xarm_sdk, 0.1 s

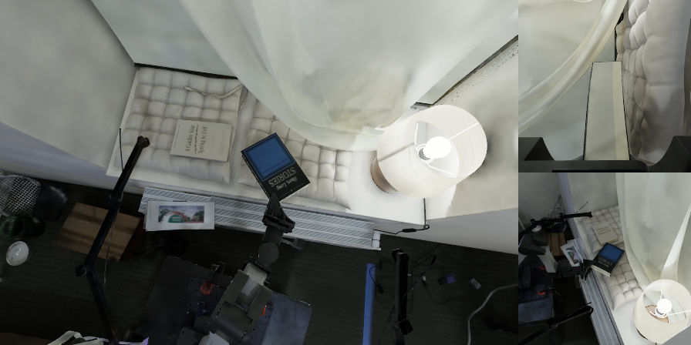R 506 -41 138, 100 -4 -5, -5 0 -100, 42. Camera 364 -45 1046, 22 8 -97, 33 -95 0
arm.set_servo_cartesian([506.5, -41.0, 137.5, -92.7, -0.4, -92.1])
arm.set_gripper_position(482)

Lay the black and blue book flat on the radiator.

arm.set_servo_cartesian([481.9, -36.0, 134.7, -95.0, -1.5, -79.6])
arm.set_gripper_position(6)
